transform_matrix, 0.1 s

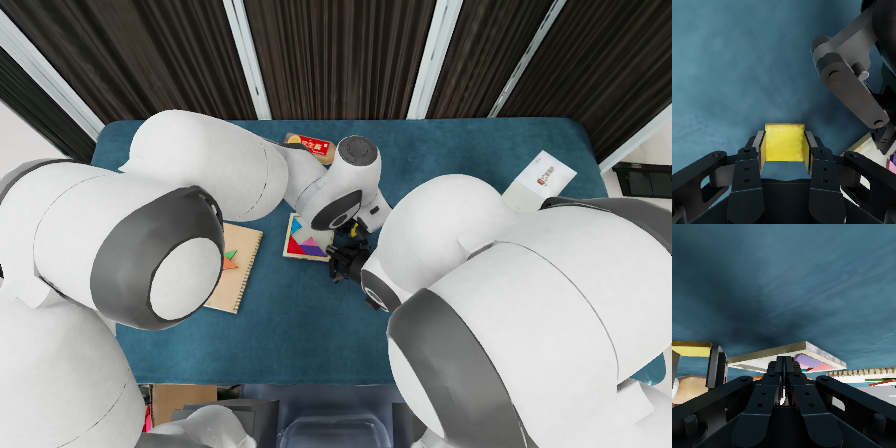R 413 10 28, 55 61 -57, -75 67 0, 1. L 482 -40 19, 0 -1 -100, -65 76 -1, 32. Camera 111 -9 867, 41 2 -91, 2 -100 -1
right matrix: -0.377 -0.746 0.549 0.413 -0.425 0.666 0.613 0.010 -0.823 -0.002 -0.568 0.028; gripper: 0.001
left matrix: -0.763 -0.647 0.003 0.482 -0.647 0.763 -0.013 -0.040 0.006 -0.011 -1.000 0.019; gripper: 0.032

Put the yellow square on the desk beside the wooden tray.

right matrix: -0.409 -0.746 0.526 0.403 -0.457 0.666 0.589 0.001 -0.790 0.001 -0.613 0.001; gripper: 0.000
left matrix: -0.756 -0.655 -0.001 0.483 -0.655 0.756 0.001 -0.043 0.000 0.002 -1.000 0.019; gripper: 0.000
